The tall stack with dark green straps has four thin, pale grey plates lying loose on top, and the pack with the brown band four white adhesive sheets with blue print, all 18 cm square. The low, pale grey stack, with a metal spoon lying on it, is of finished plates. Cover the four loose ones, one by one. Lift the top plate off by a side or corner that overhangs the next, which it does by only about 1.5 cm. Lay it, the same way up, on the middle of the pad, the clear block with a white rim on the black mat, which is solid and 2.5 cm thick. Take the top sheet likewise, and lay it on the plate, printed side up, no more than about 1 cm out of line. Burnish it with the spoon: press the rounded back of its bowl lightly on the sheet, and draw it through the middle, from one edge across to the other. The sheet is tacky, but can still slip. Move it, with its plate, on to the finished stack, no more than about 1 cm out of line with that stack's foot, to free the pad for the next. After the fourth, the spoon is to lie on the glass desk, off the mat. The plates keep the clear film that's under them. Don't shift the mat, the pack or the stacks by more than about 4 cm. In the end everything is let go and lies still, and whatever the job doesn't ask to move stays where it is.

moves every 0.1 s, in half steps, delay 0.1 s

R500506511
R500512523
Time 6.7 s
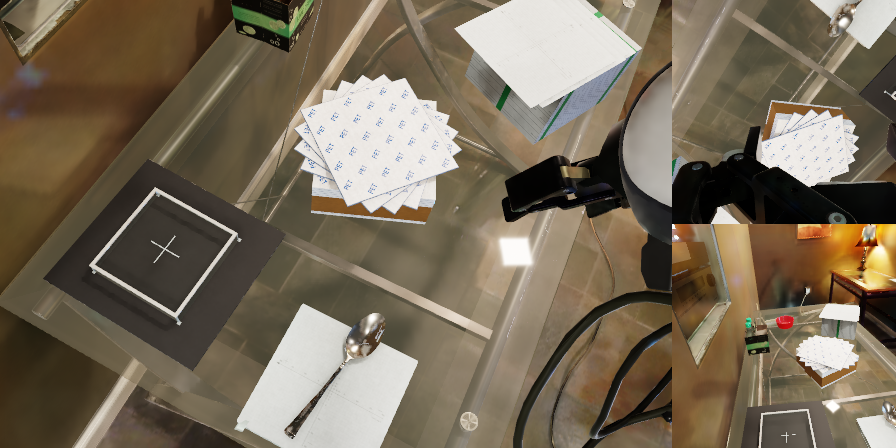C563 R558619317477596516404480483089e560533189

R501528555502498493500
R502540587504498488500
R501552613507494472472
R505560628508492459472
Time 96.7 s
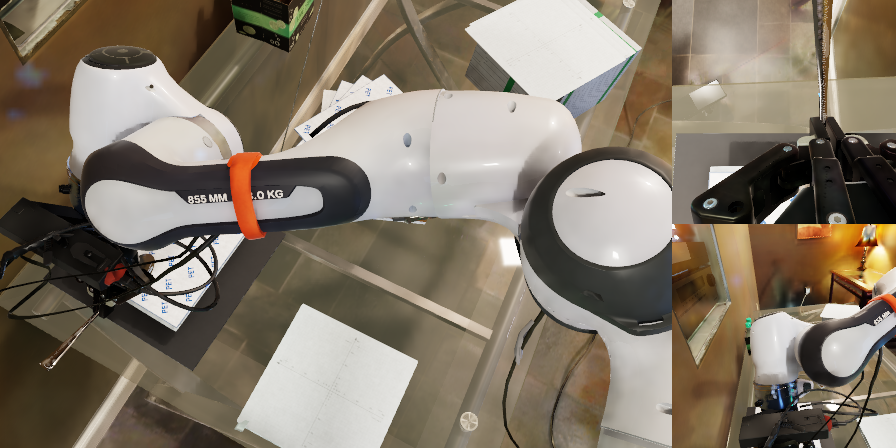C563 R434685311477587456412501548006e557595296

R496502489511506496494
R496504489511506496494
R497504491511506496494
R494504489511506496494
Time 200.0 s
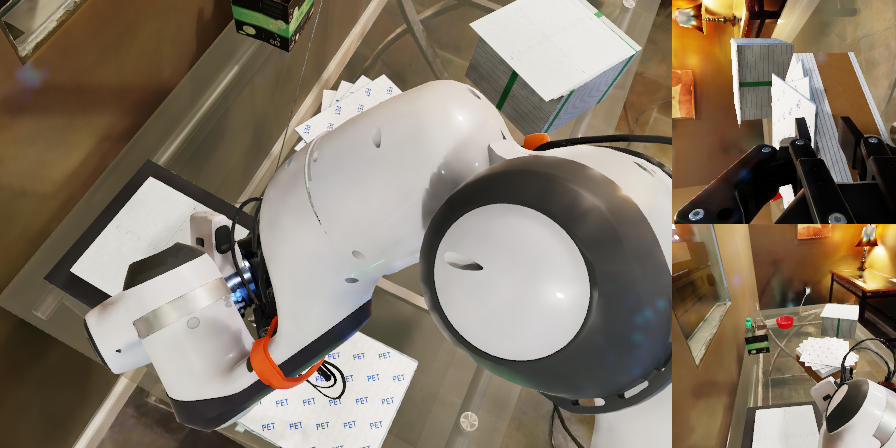C563 R517675343578524557483597482028e539569285

R504500505506494504500
R504500505506494504500
R503498503505496502500
hold
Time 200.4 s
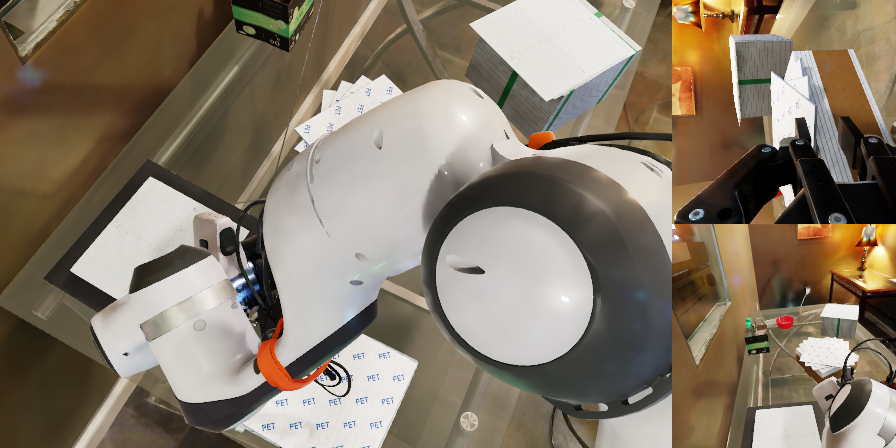C563 R517675343577525559481597484028e540568285

hold
R496500500
R496502500
R496502500
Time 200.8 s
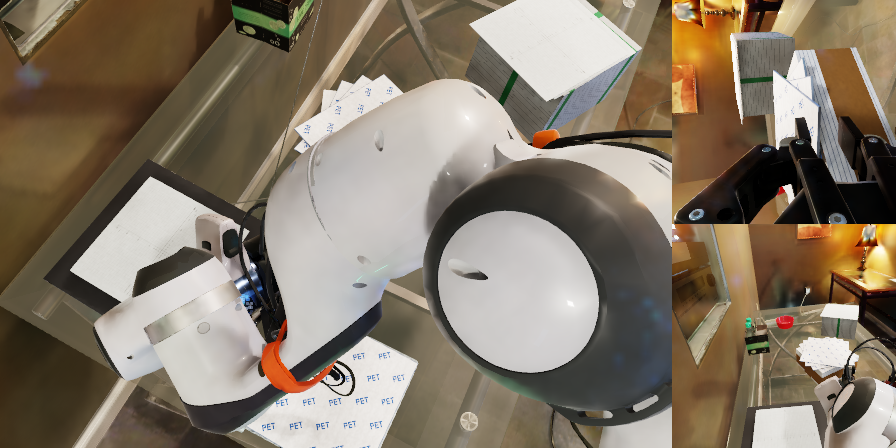C563 R518674343576524560481597485028e540567284

hold
hold
hold
hold
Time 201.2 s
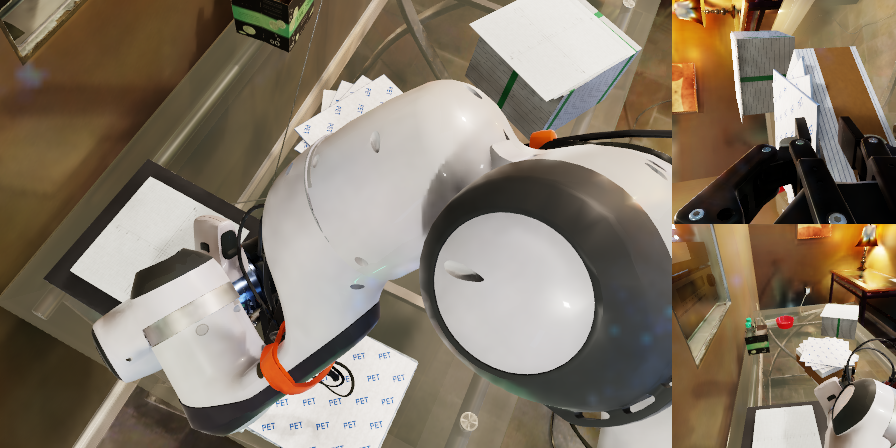C563 R517674343576524560481597485028e539567284

R510506511
R521508518
R531512527
R540516532
R537516531
R533514526
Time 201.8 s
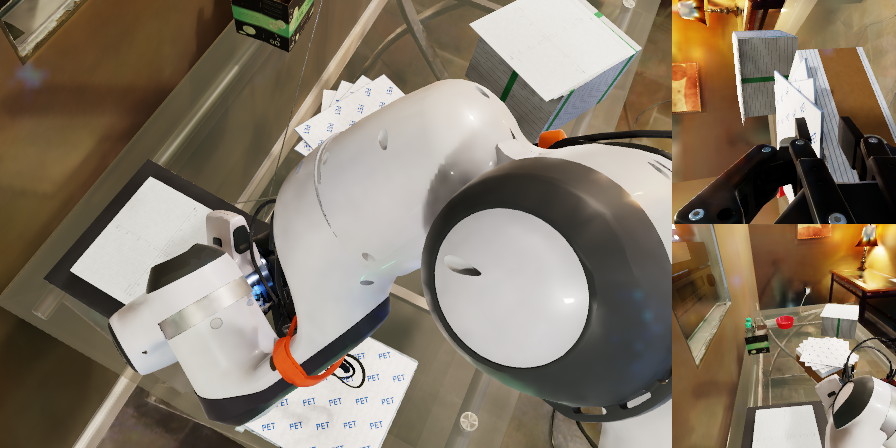C563 R521676347576523561482597486028e540567284

R524510519
R513506512
R507504506
R504504505
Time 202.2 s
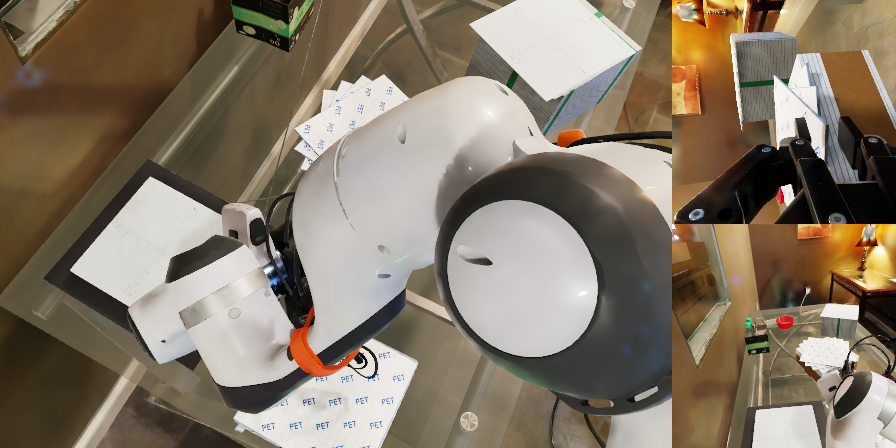C563 R525677349576523560482597486028e542568285

R501504504
R501504504
R503504503496500501484
R503502503496500501484
R503502503496500501486
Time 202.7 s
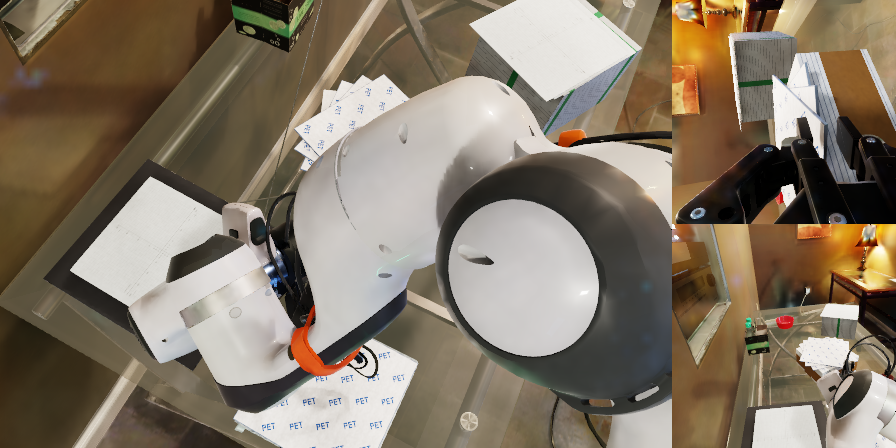C563 R525677349576523560481597486021e543568285

hold
hold
R496498500
R497498497
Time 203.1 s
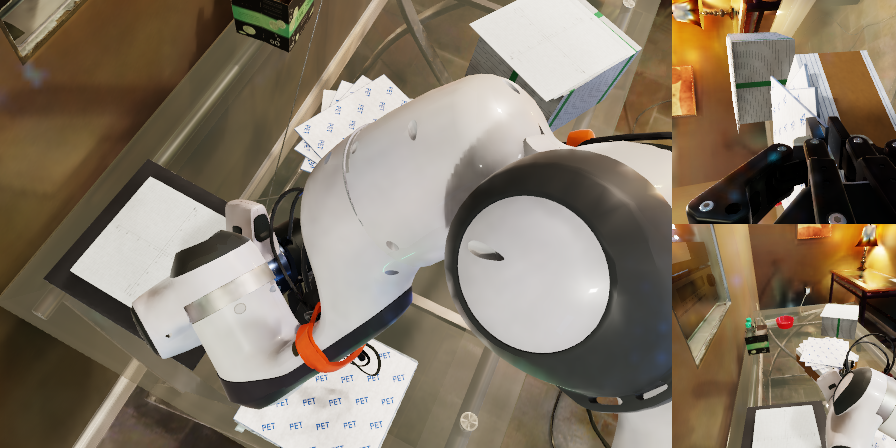C563 R526677350576524560481597485011e544568285

hold
hold
hold
hold
R501498497499502498488
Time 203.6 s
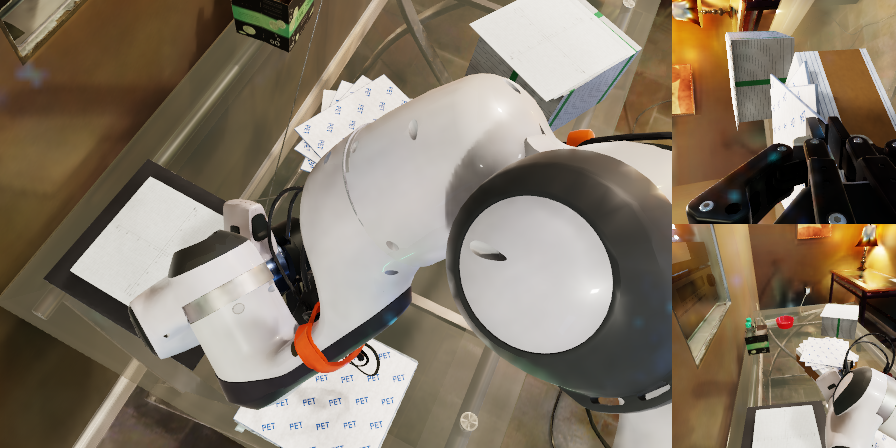C563 R525677350576525560481597485011e544567285

R501496497499502498488
R501494497500502500490
R501498497
R501486497
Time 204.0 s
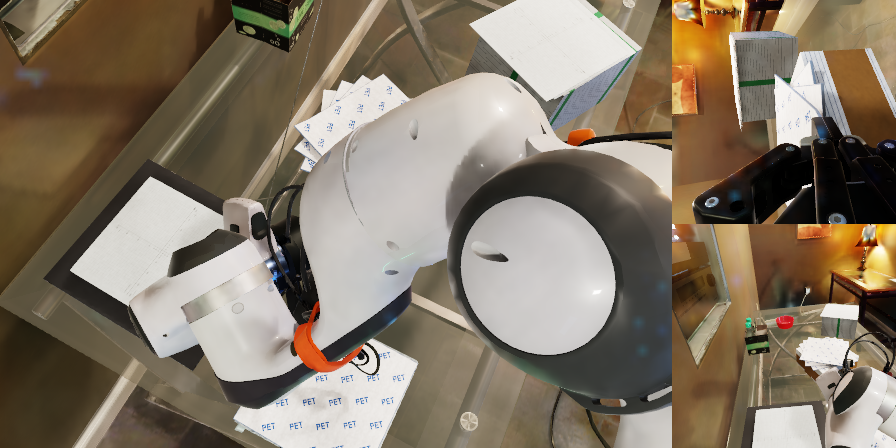C563 R525676350576524560481597485003e544567285

R501472497
R504458499
R508450499
R512446498
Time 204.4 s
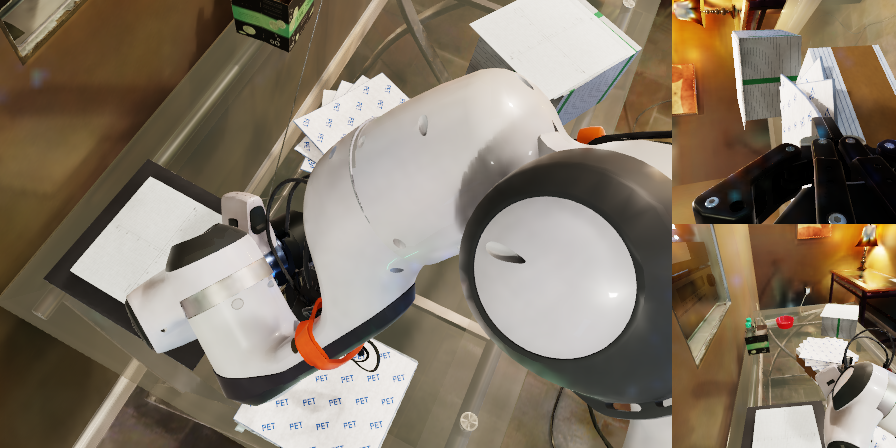C563 R525672351576524560481597485003e545565283

R514446497
R516446496
R516448498
R513446495
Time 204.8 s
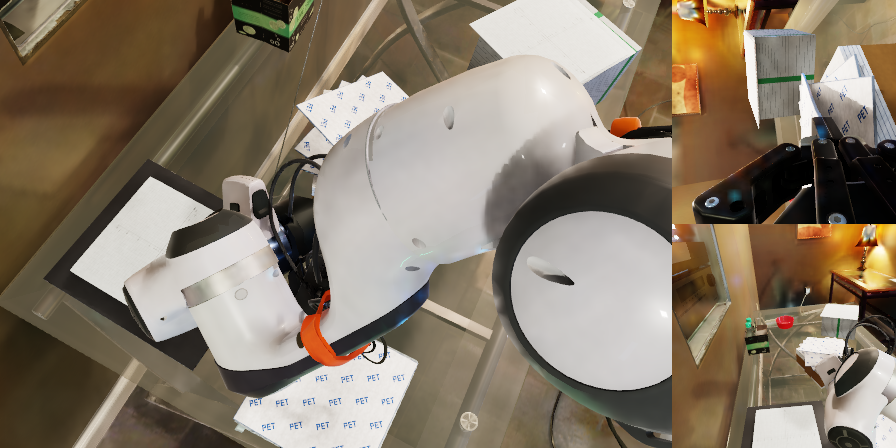C563 R526666352576524560481597485003e547560280

R511446494
R505448492
R505448490
R503464490
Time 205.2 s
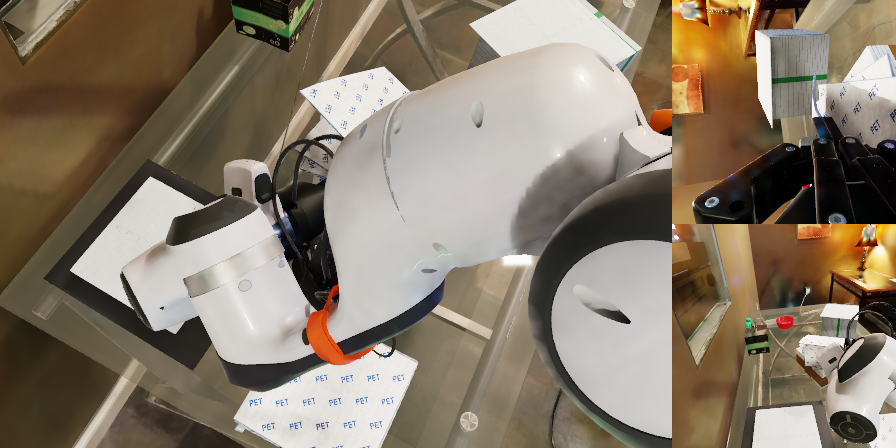C563 R527659353576524560481597485003e548555276

R505478490
R505490490
R505496490
R504498492
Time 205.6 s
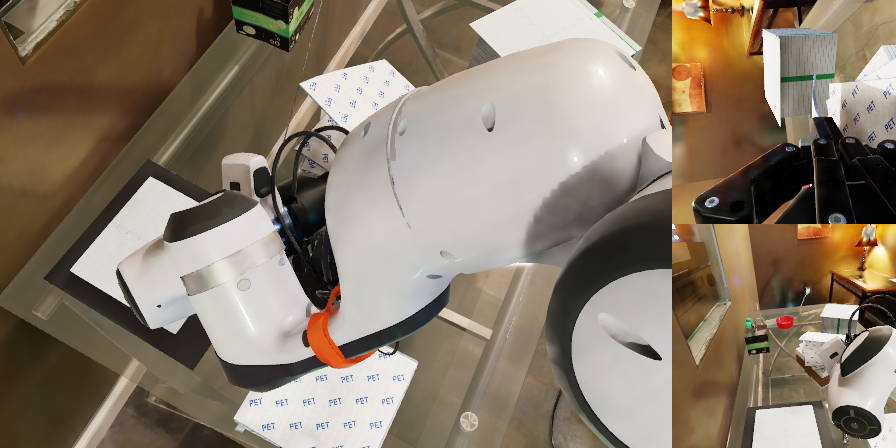C563 R527655353576524560482597485003e548553274

R504496492
R502494495
R501494497
R501496497
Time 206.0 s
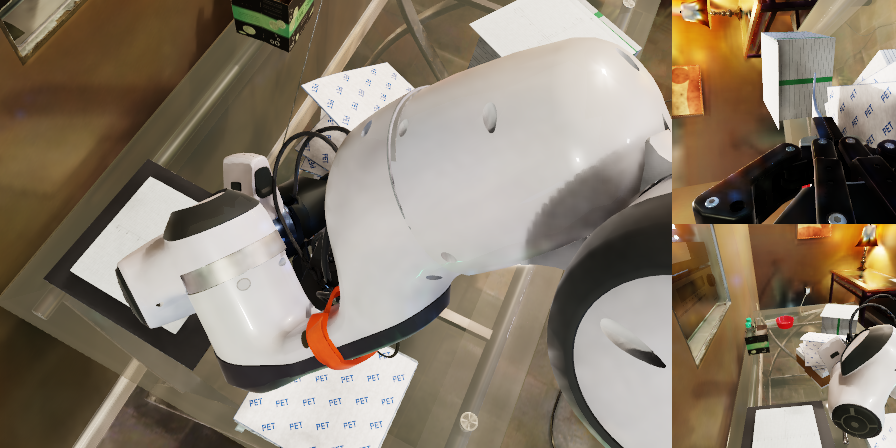C563 R527655352577525559481597484003e548552273

hold
hold
hold
hold
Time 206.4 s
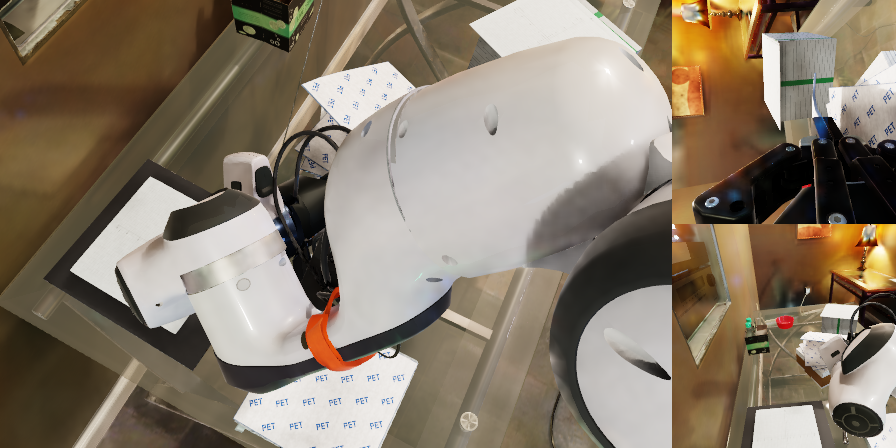C563 R528655351577525559481597484003e548551272

hold
R493494498
R489488493
R466482476500498500496
R445478461502496499496
R415482438501490497496
R394484420502484495496
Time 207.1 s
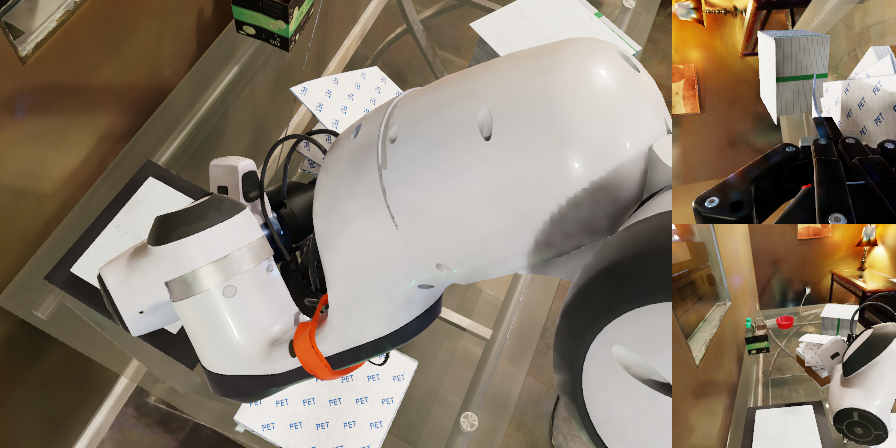C563 R522654348575527560479596483003e547551271

R379490409504480494496
R373496406507476495496
R374506408508476497496
R376514414506476500496
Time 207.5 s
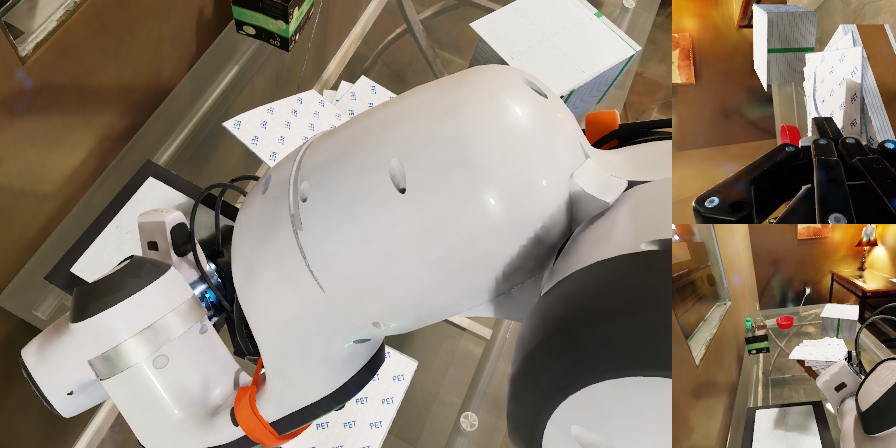C563 R503653335567527569483596479003e539550270

R376528420504476500496
R374540425504478500496
R371554435504480500496
R367566445505482502496
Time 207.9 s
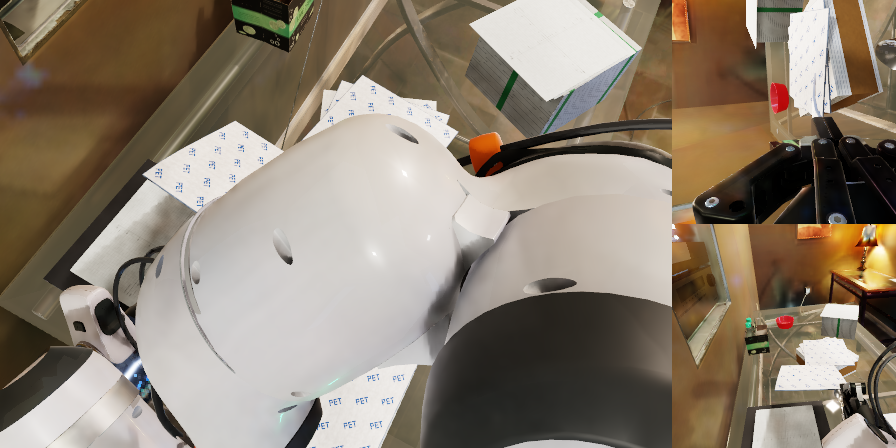C563 R484655322556527579486596477003e529553269

R377578460507486502496
R389588471506492500496
R414592481506498500496
R433592486506502500496
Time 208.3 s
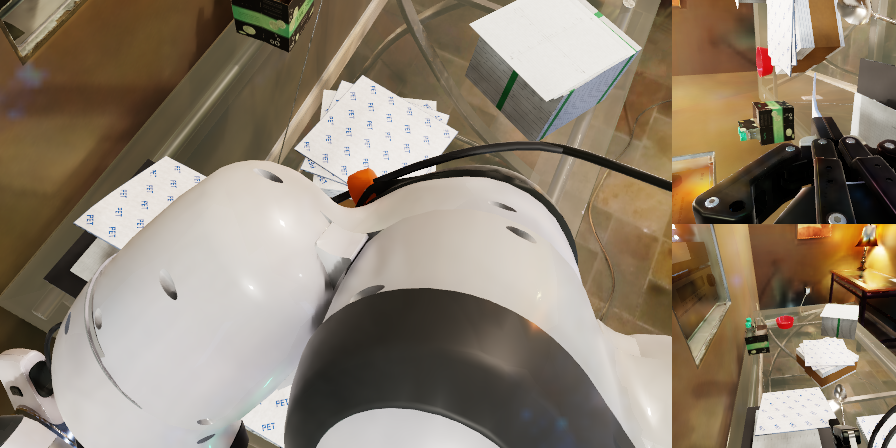C563 R467664314547528584488596475003e518561272

R454584491506504500496
R470576494508506499496
R482560496508504499496
R487546499508504499496
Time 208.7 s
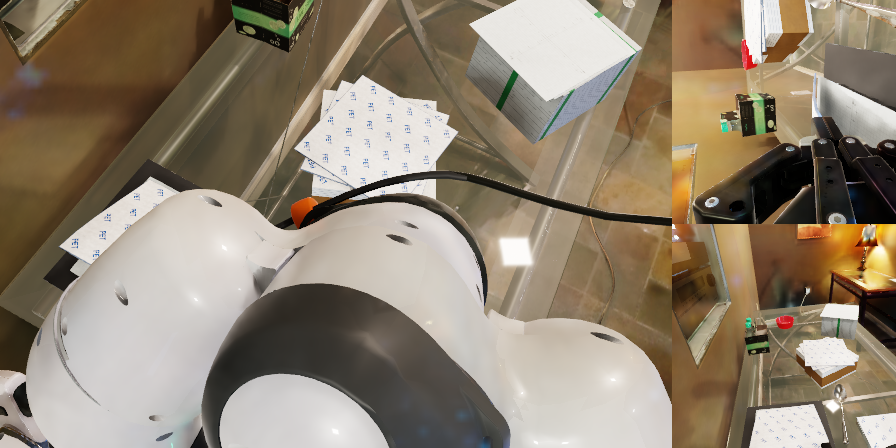C563 R461674311547529584487596474003e510571274

R490530502508502499497
R491518503510502498497
R492512503510502498496
R492510503510502498496
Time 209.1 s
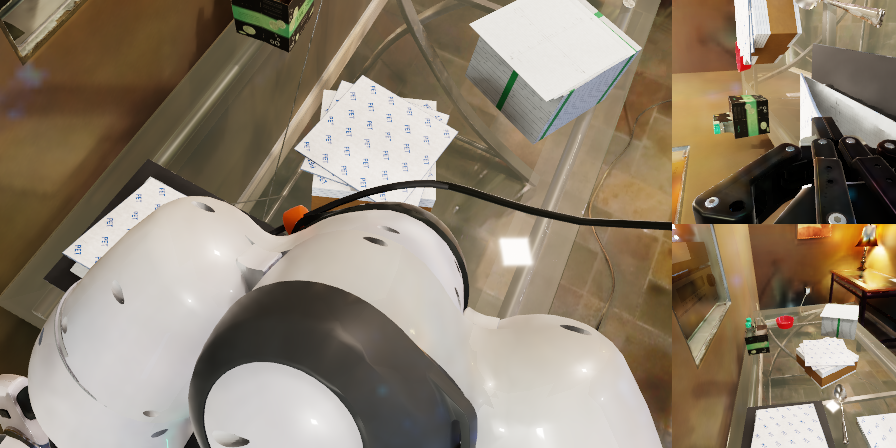C563 R460678311548529583487596474003e509575275

R492510503510502498497
R494510502510502498497
R494512500508500499497
R496512500
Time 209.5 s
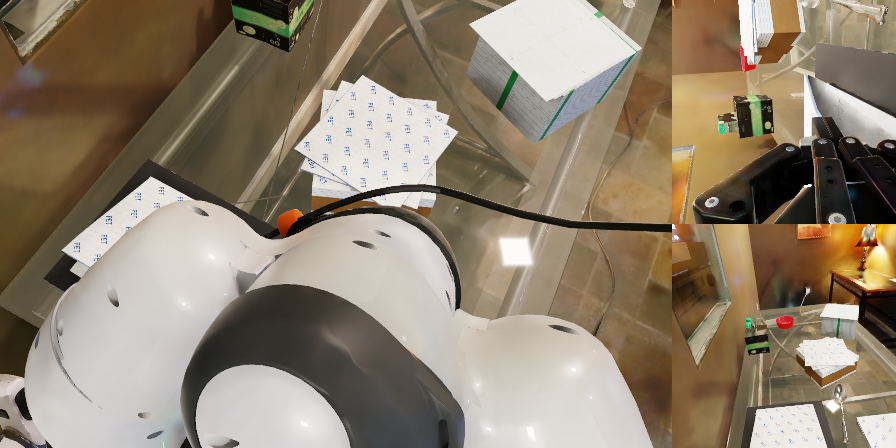C563 R460678311548527584487596476003e508576275

R498506501
hold
R501496504
R501494502
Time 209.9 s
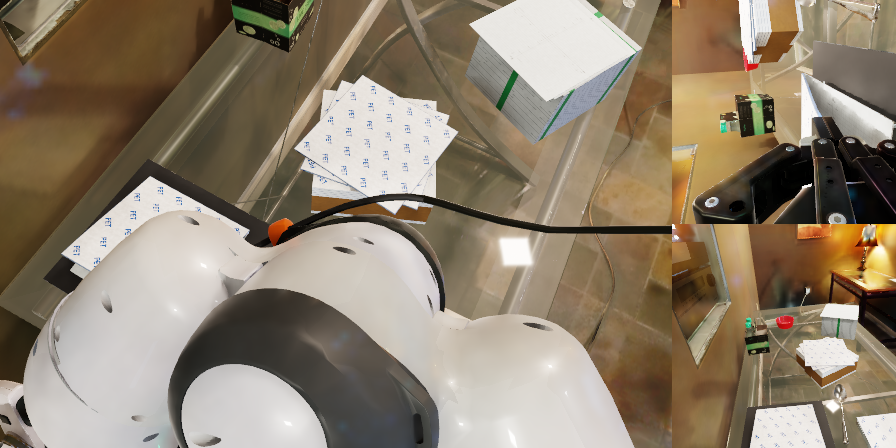C563 R459680311548525584487597478003e506579275

R503496501
R502496499
R502496499
R502496499
R502496499
R502496499
R502496499
R502496499
R502496499
R502496499
hold
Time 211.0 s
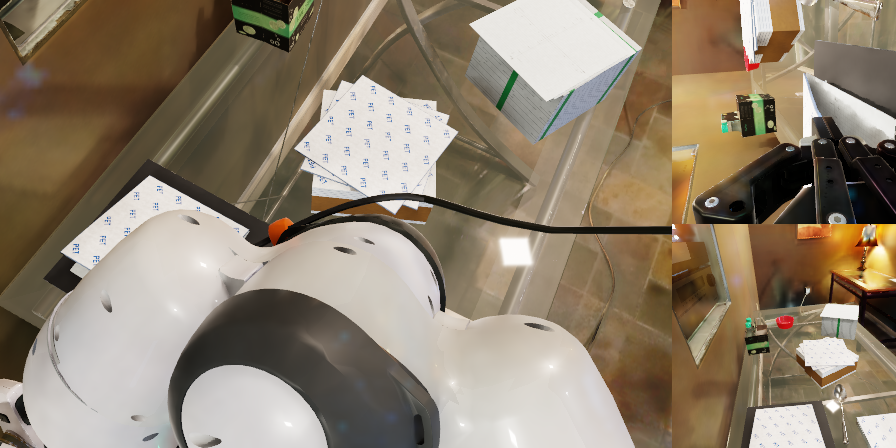C563 R459679311548525584487597479003e506578275

hold
hold
hold
hold
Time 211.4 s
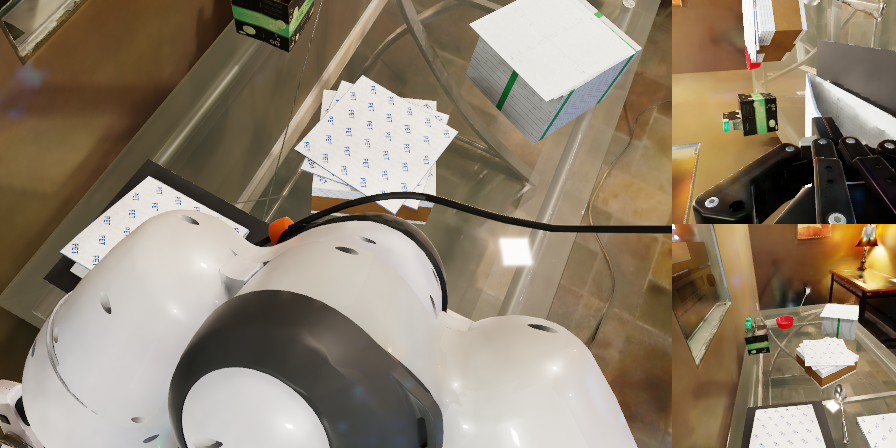C563 R459678311548525584488597479003e506578275

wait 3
R500504500498500501525
R500504500500502500525
R500502500499502498524
R500502500499502498515
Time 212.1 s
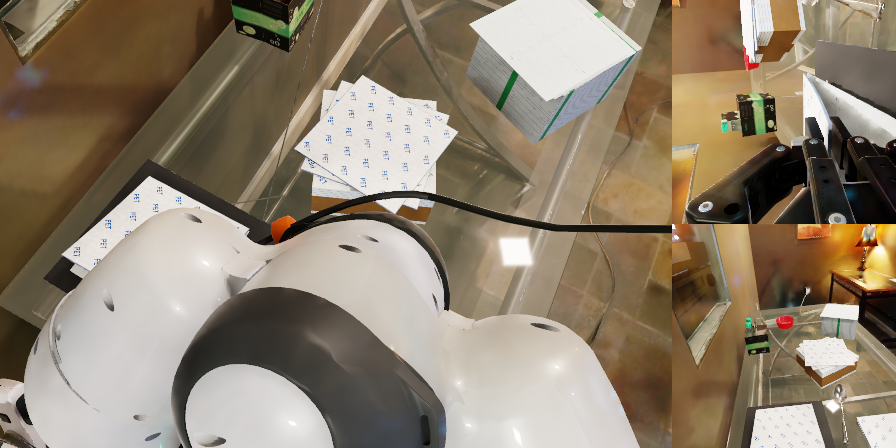C563 R459679311548525584487597478017e506578275

R500502500499502498506
hold
hold
hold
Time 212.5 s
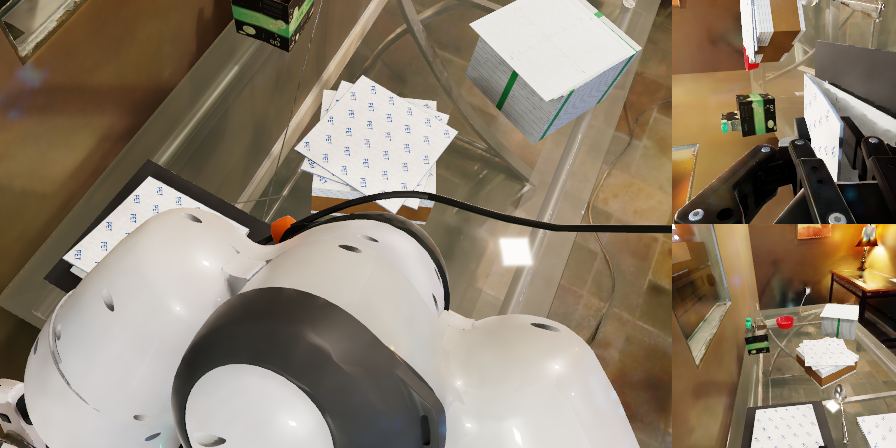C563 R459679311548525584487597478028e506578275

hold
hold
hold
hold
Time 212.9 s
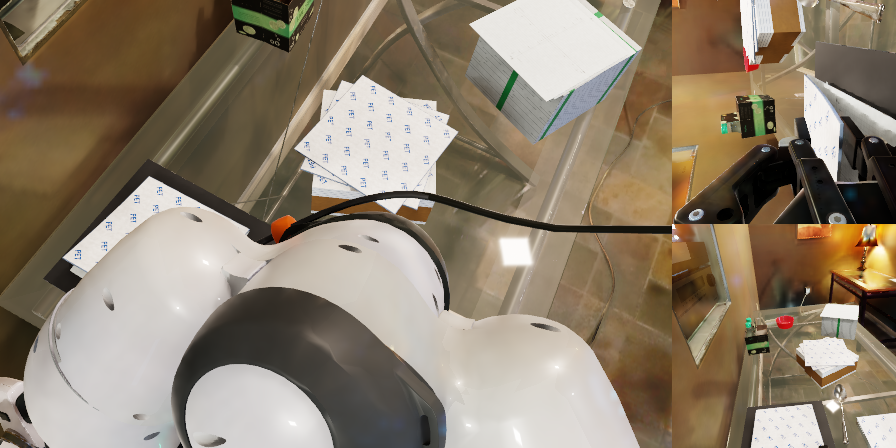C563 R459679311548525584487597478028e506578275

R499506498493500505500
R499510498486500509500
R499516498474500516500
R503514501467500521500
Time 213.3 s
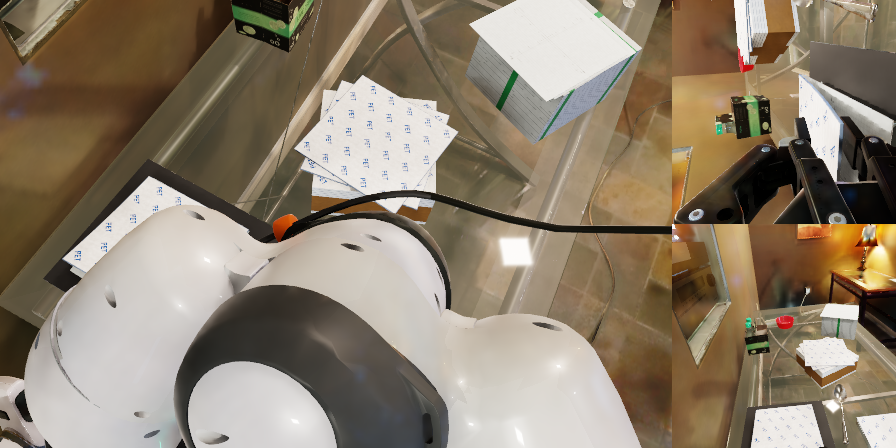C563 R459680311548529583486596474028e508577276

R505512502462498523500
R510508503460498524500
R513504500465496521500
R512502498471496519500
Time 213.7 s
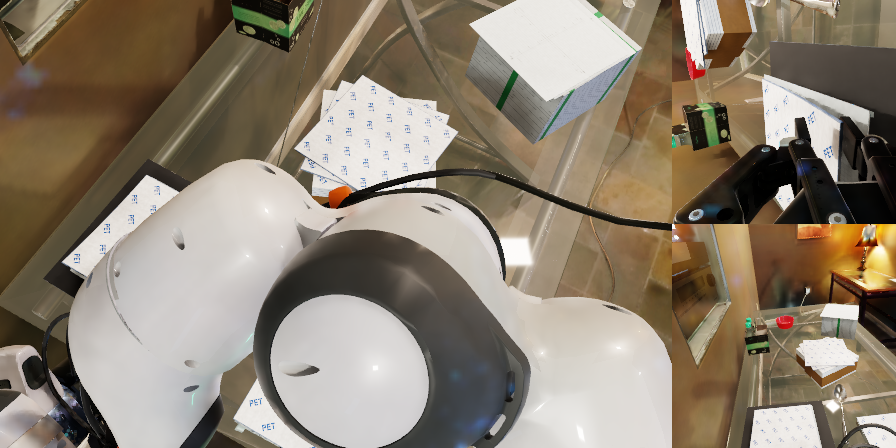C563 R458684312545550574475586457028e517575280

R512498493483494513500
R510494492492494507500
R507492491497496503540
R505488492501496502540
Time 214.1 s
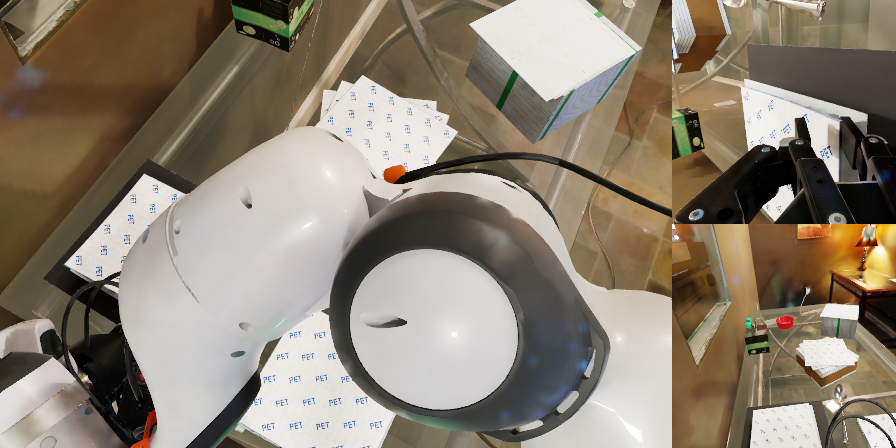C563 R458686312541560568469580448030e524572283

R504488494501496502540
R505488496501496502532
R507490495501496502524
R508492499500498500515
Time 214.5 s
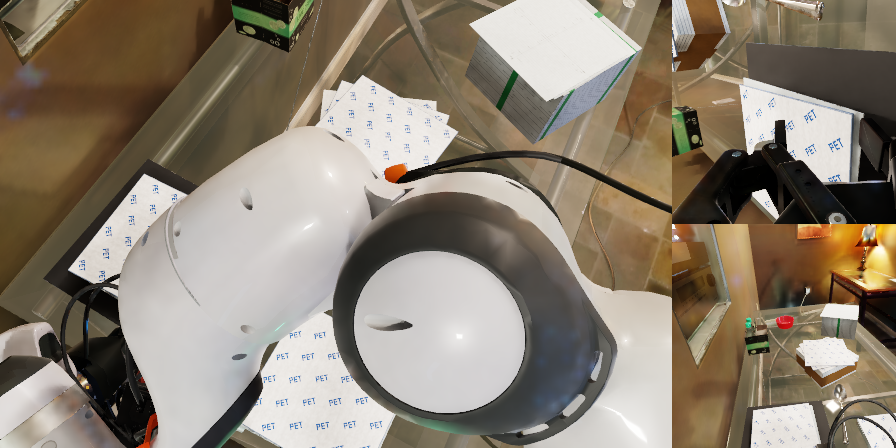C563 R458685311540561569470580447066e525571282

R507494502500500500506
R503496501
hold
hold
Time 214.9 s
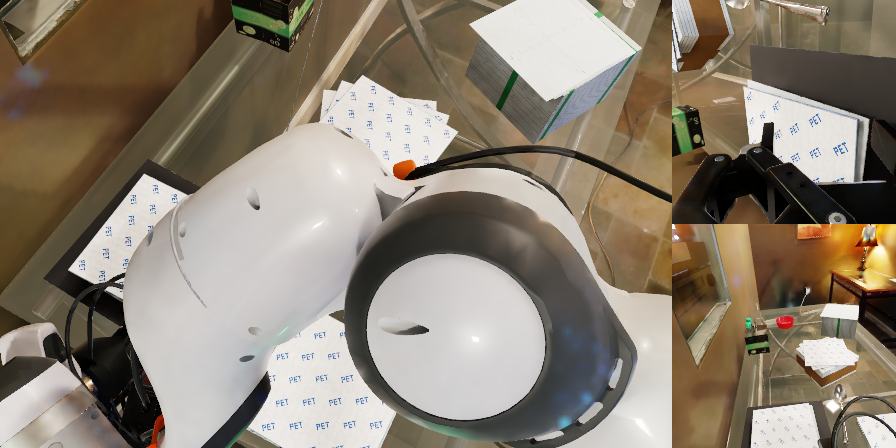C563 R459684311540561569470580447072e526570282

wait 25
R503488503
R507476502
R519452512501502502500
R534430522501506504500
R537426542502512506500
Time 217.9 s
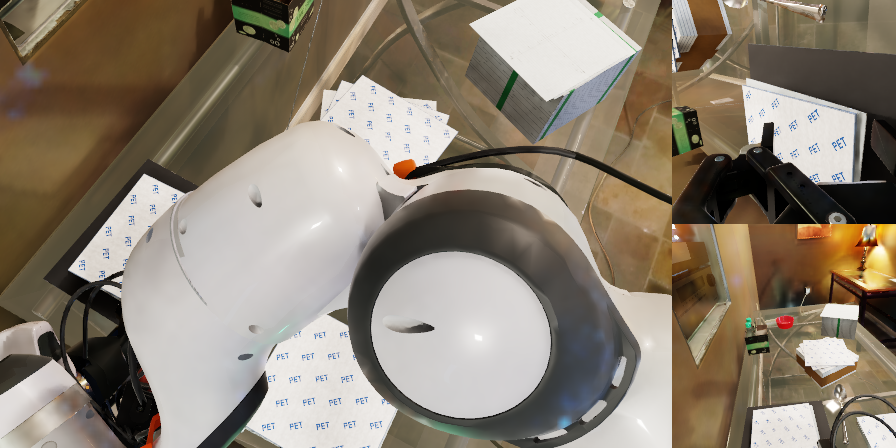C563 R459681311540562567468578447072e527569282

R537428554501516508500
R521450567499526515508
R500470575498534522508
R482490577495546532512
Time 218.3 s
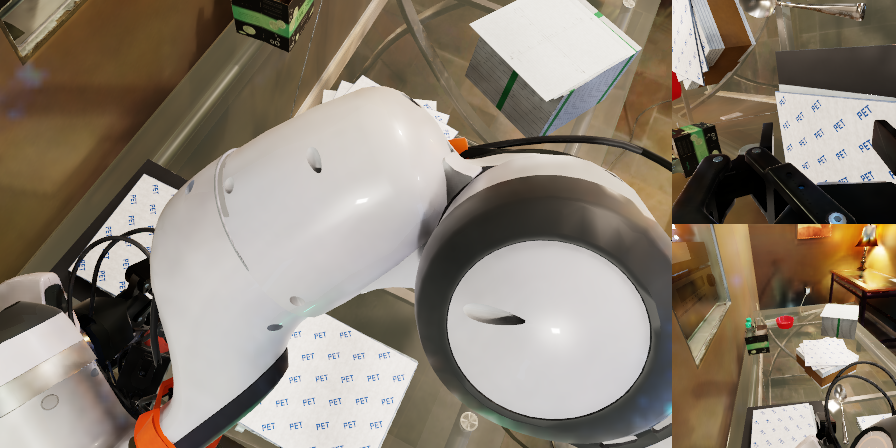C563 R462674319544564563459577450077e532566282

R470506573494554536505
R467522566492560541508
R465534560492564541500
R464540554490566542500
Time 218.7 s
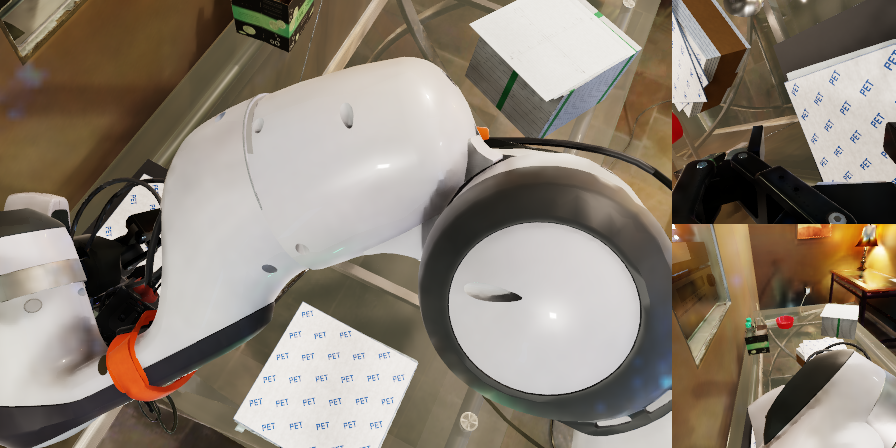C563 R459671330547573549437567461088e533569284

R465540549490566542500
R464538547492568541500
R464536546492568541500
R464534546494568541500
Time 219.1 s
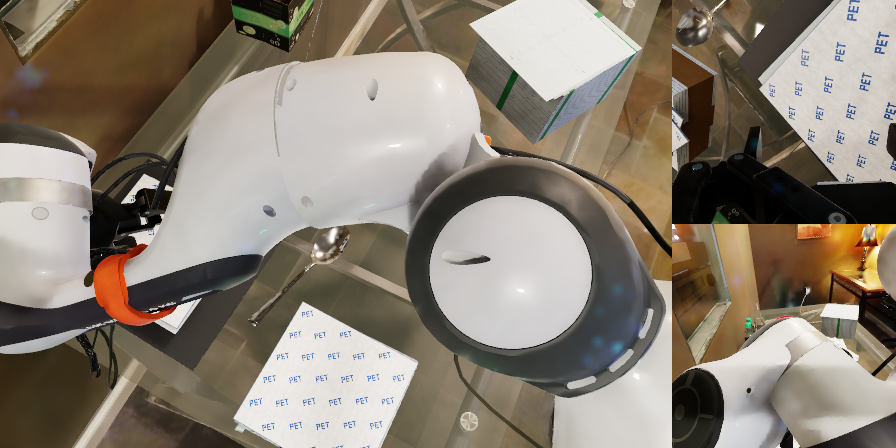C563 R454676338543586528414548485089e533578288

R464534546494568541500
R464536546492568541500
R466536547492568541500
R466538547492566541500
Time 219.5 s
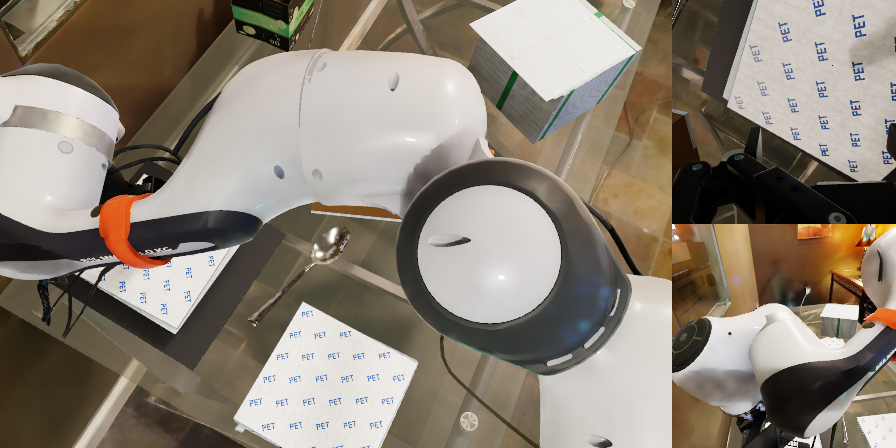C563 R449680344532594512406531513089e534584291

R466540547491564540500
R468542542492558535500
R469544537493552533500
R473548529494540524500
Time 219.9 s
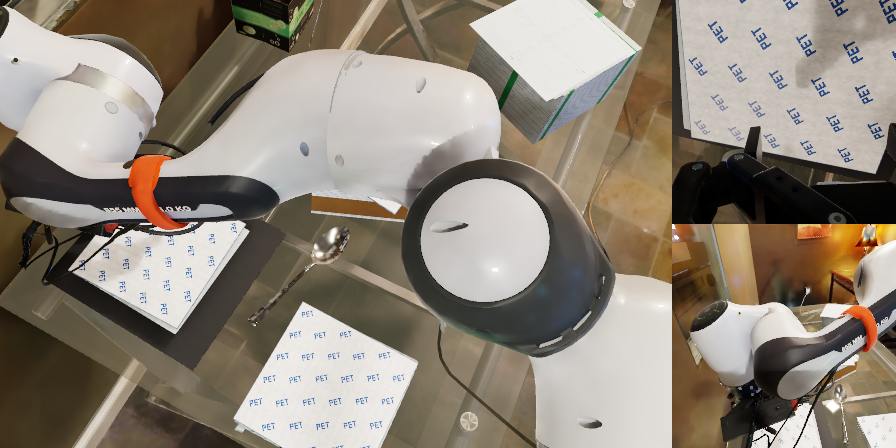C563 R446686351517598502409515538089e536591293

R475550524496530518500
R480542516498520511500
R485534510500514506500
R490520508501510504500
